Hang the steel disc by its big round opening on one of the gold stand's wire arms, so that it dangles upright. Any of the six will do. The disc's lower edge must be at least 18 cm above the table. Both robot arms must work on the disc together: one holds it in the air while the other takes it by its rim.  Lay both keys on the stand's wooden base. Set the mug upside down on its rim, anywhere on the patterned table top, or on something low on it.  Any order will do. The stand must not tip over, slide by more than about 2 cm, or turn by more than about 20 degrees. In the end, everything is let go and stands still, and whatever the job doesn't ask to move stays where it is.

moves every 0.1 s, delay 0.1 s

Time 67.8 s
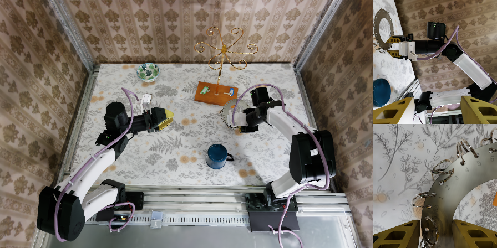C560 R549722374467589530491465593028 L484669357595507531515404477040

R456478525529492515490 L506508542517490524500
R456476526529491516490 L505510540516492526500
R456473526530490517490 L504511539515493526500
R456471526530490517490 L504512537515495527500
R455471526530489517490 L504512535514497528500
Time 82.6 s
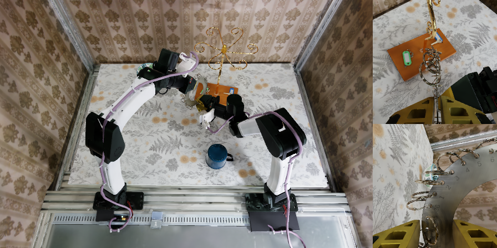C560 R504706395417516553498403526027 L503680401565563543568479430002

hold
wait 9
R499501499499499500533
R499501499499499500533
R500500499500500499528
R501495504505502499500 L492502504495494498499
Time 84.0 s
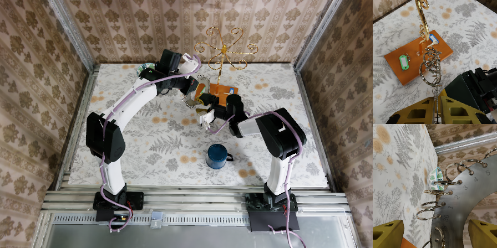C560 R503708393416519550497405532058 L506679399567562542563483424002

R502492506507502499500 L489503505494492498499
R502492506507502500500 L489503505494492498499
R502492506507502500500 L490503504494492498499
R514489498507502500500 L493503502495494499499
R526487490506502500500 L496503500496496500499
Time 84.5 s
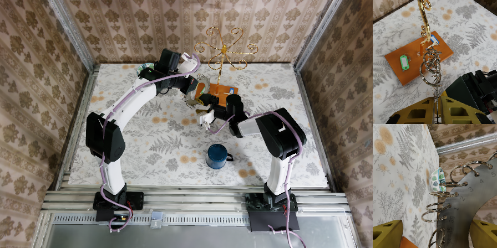C560 R503709393415519550497405531059 L505679400566561542565481426002

R527488488505502500500 L498502499498498501499
R531478488504501503500 L498502499
R530470488505499505500 L498502499
R528472486504499505500 L498502499
R527467488503498507500 L485498502501498501499
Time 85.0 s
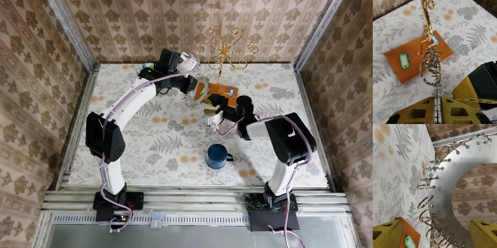C560 R515703391418516555499404527059 L504680400566562543566479428002

R525465489502497508500 L472494505504497500499
R525464491501497509500 L464491507505497499499
R526464491500497508500 L459487507508497498499
R525465490499497508500 L461475508512499496499
R524467490498497508500 L466468507515501495499
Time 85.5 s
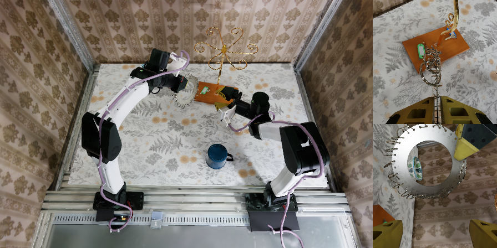C560 R525689391417506556507402521059 L490683405560564548574479436002

R521471490497496507500 L470466515517502495499
R518475491497496506500 L474469520517502496499
R515477492497496505500 L478473522517503496499
R510483494497497504500 L490475529516502496499
R505487495497497503500 L501476537516502497499
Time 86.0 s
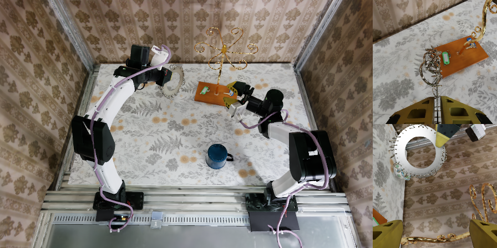C560 R533681390416500555513403520059 L477677413558557558577484438002

R501491496497498502500 L510478541516503497499
R501492497497499501500 L518473539516501497499
R502492498 L523466532516499498499
R502492498 L526458527517498498499
R502493498 L530451521518496497499
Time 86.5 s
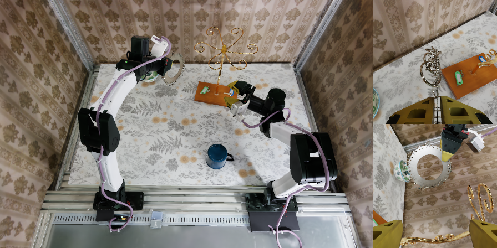C560 R533678389415500553513403521059 L480670427558548566578491438002

R501498499 L531454516516496496499
L526461513514495496499
L521467513512495497499
L516472511510495497499
L513474510509496497499
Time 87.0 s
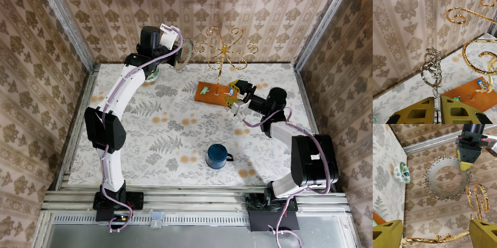C560 R533678388415501553514404523059 L489659430557538573580496440002

L512477507508496497499
L512479505508497497499
L512481505507498497499
L512482505507498497499
L511481505508498497499
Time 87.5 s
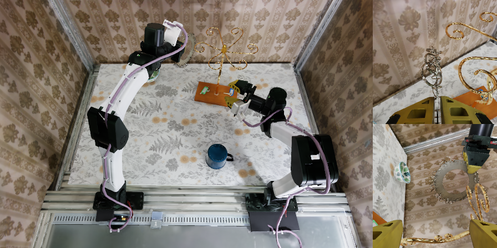C560 R533678388415501553514404523059 L492655431555534576582496443002

L511481504508498497499
L510482504507499498499
L509482504507500498499
L507484504507500498499
L506488503506500498499
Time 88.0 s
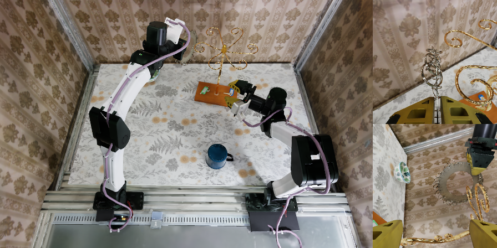C560 R533678388415501553514404523059 L493653431554533577583497444002

L506489503506500498499
L506489503506500498499
L505490502505500498499
L504493502504500499499
L502497501
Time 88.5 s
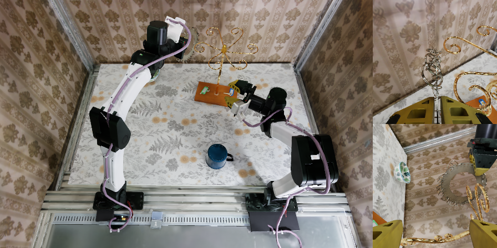C560 R533678388415501553514404523059 L495650432555529579583498444002

hold
hold
L500504500
L500504500
L500504499
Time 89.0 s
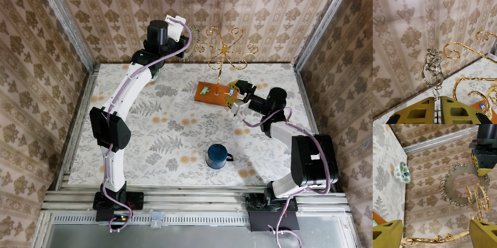C560 R533678388415501553514404523059 L495649432554527580583499444002

L500504499
L500504499
L500504500
L500503499
L500502499
L500502500
hold
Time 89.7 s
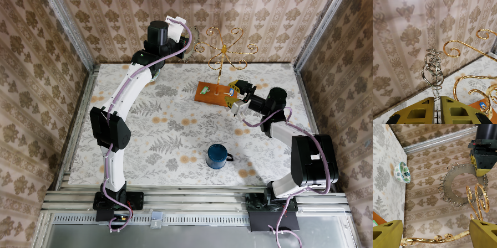C560 R533678388415501553514404523059 L495650432554527579583498444002

hold
hold
hold
hold
hold
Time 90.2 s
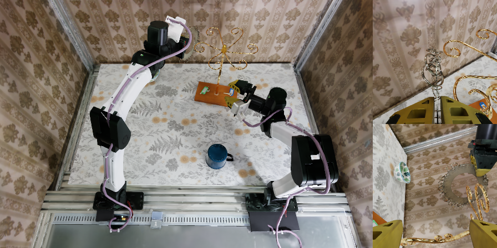C560 R533678388415501553514404523059 L495650432554527579583498444002

hold
hold
hold
hold
hold
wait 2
